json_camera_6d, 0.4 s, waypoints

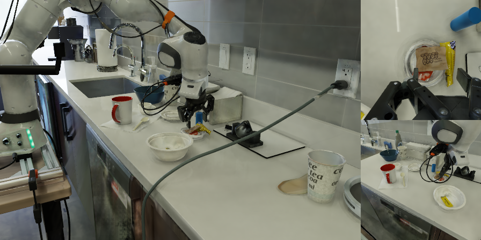R 61 10 1169, 5 77 64, 88 -34 34, 68. Camera 451, 0 -95 -33
{"arm": {"position": [0.061, 0.010, 1.169], "rotation": [-0.477, -0.544, 0.690, 0.877, -0.342, 0.337], "gripper": 0.068}}

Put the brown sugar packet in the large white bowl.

{"arm": {"position": [0.054, 0.021, 1.191], "rotation": [-0.482, -0.544, 0.687, 0.875, -0.344, 0.342], "gripper": 0.067}}
